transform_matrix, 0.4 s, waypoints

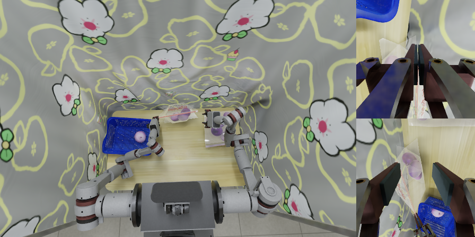R 447 -179 310, 38 17 -91, -92 3 -38, 44. L 498 118 209, 69 -1 -72, 71 16 68, 1. Camera 63 -7 1347, 35 -1 -94, -3 -100 0
right matrix: 0.037 -0.923 0.384 0.447 -0.985 0.032 0.172 -0.179 -0.171 -0.384 -0.907 0.310; gripper: 0.044
left matrix: -0.104 0.712 0.694 0.498 0.988 0.157 -0.013 0.118 -0.118 0.684 -0.720 0.209; gripper: 0.001

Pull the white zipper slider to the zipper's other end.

right matrix: 0.036 -0.923 0.384 0.447 -0.985 0.033 0.172 -0.179 -0.171 -0.384 -0.907 0.310; gripper: 0.045
left matrix: -0.095 0.661 0.744 0.474 0.991 0.137 0.005 0.111 -0.099 0.738 -0.668 0.190; gripper: 0.000
